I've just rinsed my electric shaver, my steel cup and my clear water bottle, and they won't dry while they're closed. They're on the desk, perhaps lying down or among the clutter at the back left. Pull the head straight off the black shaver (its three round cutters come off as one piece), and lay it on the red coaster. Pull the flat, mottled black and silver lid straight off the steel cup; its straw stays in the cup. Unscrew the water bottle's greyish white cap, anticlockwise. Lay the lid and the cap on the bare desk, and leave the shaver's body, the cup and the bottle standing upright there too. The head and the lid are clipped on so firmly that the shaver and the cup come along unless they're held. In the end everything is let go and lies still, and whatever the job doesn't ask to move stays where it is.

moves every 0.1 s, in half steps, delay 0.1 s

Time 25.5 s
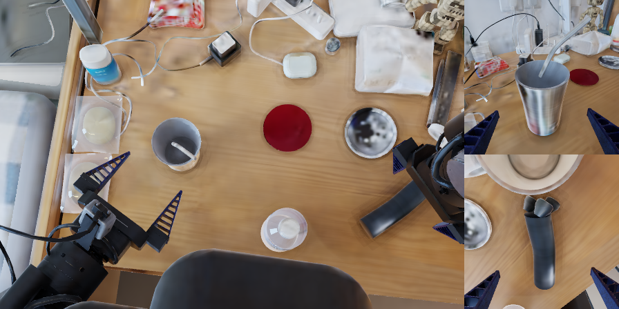C581 R572760275496600497556500417103e607689223 L469757286558518579581500441102e390697198

R497536503501500504500e489522494
R489604498497502507500e464564485
R488622482493502506500e455572483
R491566479495502503500e475536489
R499514494
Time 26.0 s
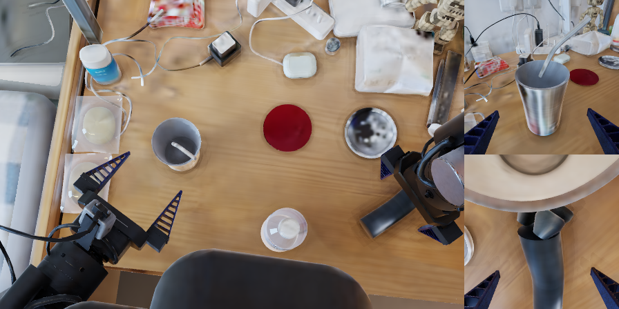C581 R571777275493600496556500417103e602696222 L469757286558518579581500441102e390697198

hold
hold
hold
R500500500500500500460
R500498500500500500460
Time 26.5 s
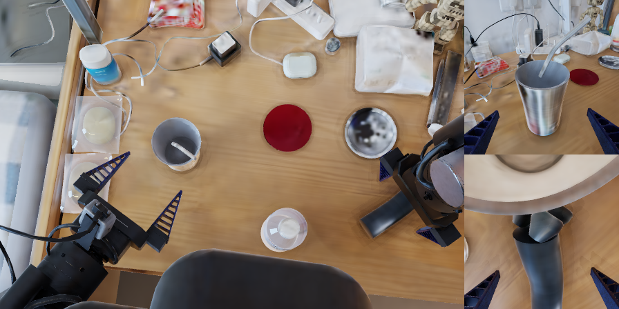C581 R570778274493600496556500417090e602697221 L469757286558518579581500441102e390697198

R500500500500500500460
R500500498500500500460
R500500498500500500460
R500500500500500498460
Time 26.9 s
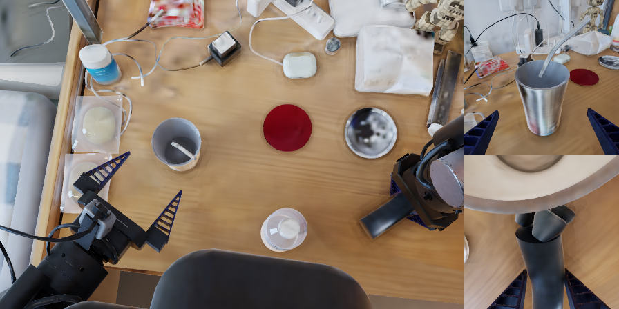C581 R570778274493600496556501417042e602697221 L469757286558518579581500441102e390697198

R500500500500500498460
R500500500500500500460
hold
hold
R496488501500498500490 L502494500500504500465
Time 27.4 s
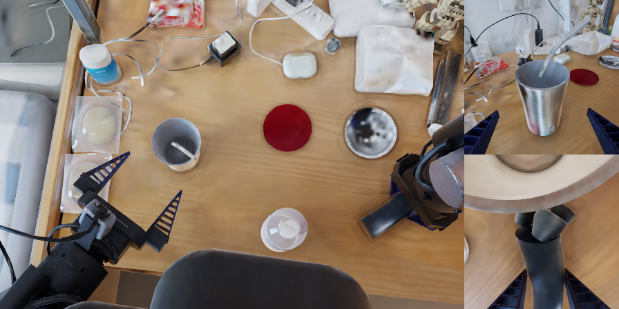C581 R570778274493600496556500417042e602697221 L469757286558518579581500441102e390697199

R494476499502496500490 L502490500500508502465
R495470503506496501490 L504488501500508502479
R494472501 L505488503500508502500
R488476501510492500490 L507480505503512503500
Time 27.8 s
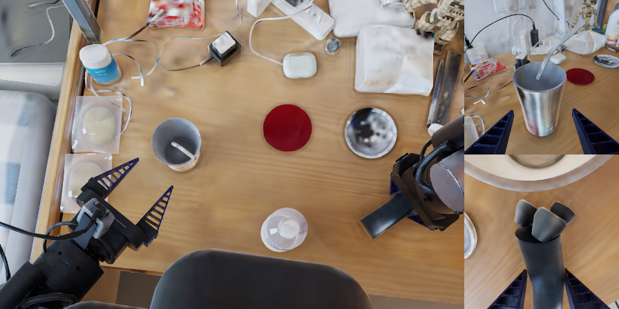C581 R569773274493600498558502418042e604695220 L470755286562519576577501436068e387695201

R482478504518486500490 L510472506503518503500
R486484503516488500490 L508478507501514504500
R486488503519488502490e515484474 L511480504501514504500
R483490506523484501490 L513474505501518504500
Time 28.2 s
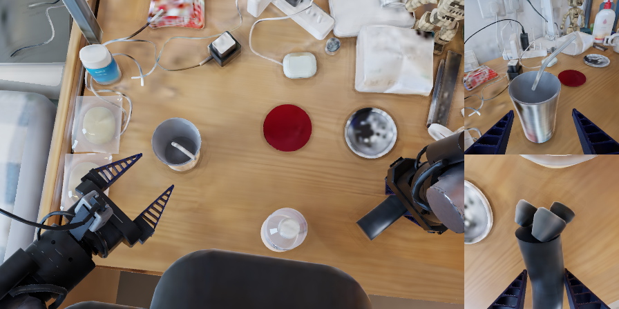C581 R567770275493599508564511424042e605694216 L471751286569520570571503429068e383691206

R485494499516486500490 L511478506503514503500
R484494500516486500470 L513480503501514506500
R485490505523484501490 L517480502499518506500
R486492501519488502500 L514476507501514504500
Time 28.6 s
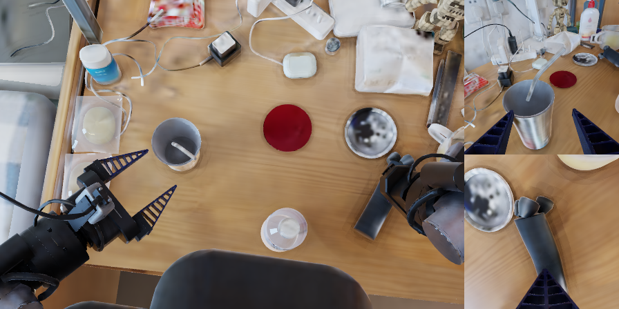C581 R563768277490596525573524436000e608691210 L474746287576523560561506421068e379686213

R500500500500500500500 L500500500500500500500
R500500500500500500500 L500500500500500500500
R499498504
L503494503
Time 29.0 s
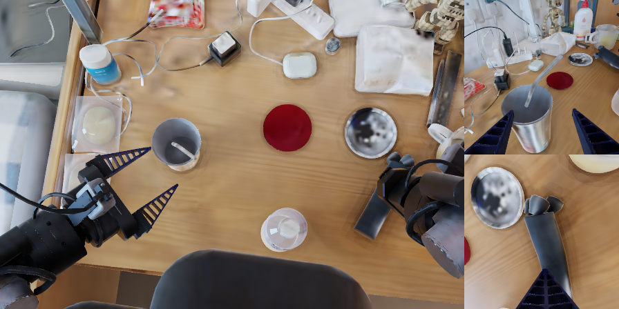C581 R562768276489596527574526437000e608691208 L474746287577524559559506419068e378685215

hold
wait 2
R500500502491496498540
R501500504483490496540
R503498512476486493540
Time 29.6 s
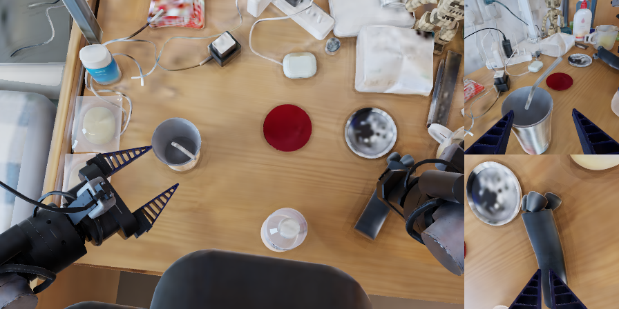C581 R563768276490597522575522438021e608691211 L474746287578524558559506419068e378684216

R505500511472486492540
R503506514475486491531
R502512510478488493516
R499516504485492495500
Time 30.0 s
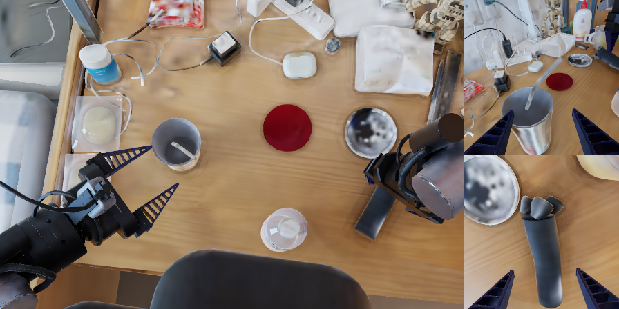C581 R563769278495600501583505445074e604693226 L474745287578524558559507419068e378684216

R501518504491496498500
R500518500494498499500
R500516500496500499500e497494515
R498514498496498499500e500490516
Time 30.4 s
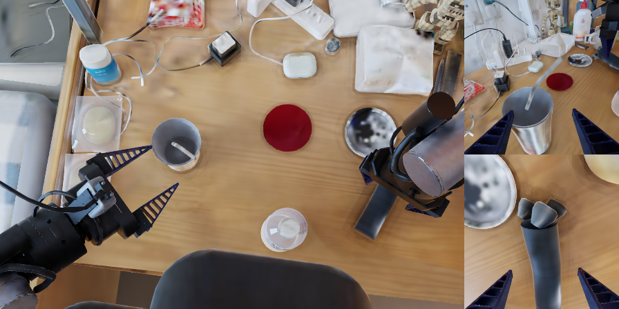C581 R563773278496600496584501446075e601693230 L474745287578524558559507419068e378684216

R500512500
R500512500
R498510500
R498510498
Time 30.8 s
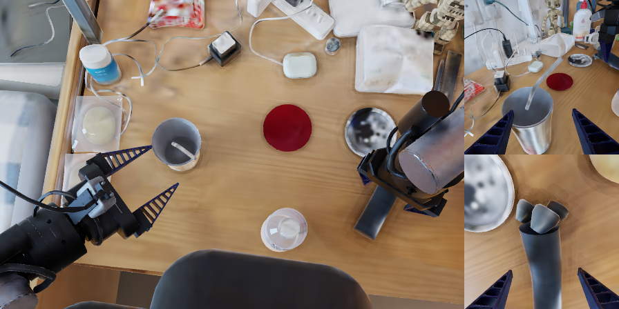C581 R564774278496600495585500447075e601693232 L474745287578524558559507419068e378684216

R498510498
R498510498
R498510498
R497512497
